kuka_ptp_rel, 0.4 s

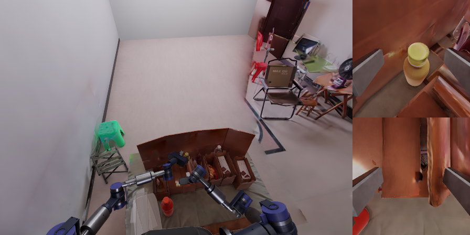R joints 125 -86 -118 -93 9 104 40, 441 -125 180, 35 2 -94, 8 -100 0, 71. L joints 33 93 -11 -52 -14 39 -59, 657 -119 217, 62 -49 -62, -61 -79 2, 71. Camera -60 -16 1464, 69 -4 -73, -8 -100 -2

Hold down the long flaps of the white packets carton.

R: PTP_REL {A1 -0.29, A2 0.21, A3 -1.07, A4 0.88, A5 -0.26, A6 -0.88, A7 -0.24}
R: GRIP(36.5)
L: PTP_REL {A1 0.02, A2 0.06, A3 0.57, A4 1.48, A5 0.59, A6 -3.41, A7 0.37}
L: GRIP(70.6)
